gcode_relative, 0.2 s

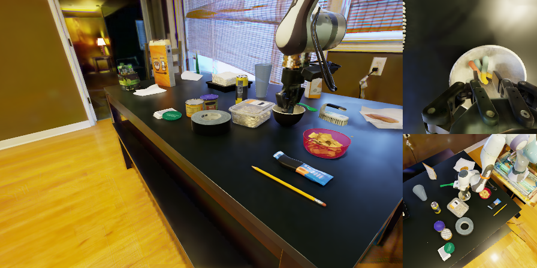R 520 -165 47, 0 0 -100, 10 99 0, 30. Camera 170 510 324, 72 -54 -45, -62 -78 -6

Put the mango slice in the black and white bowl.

G91 G1 X-0.5 Y0.4 Z0.3 A0.0 B0.0 C0.0 S29.6
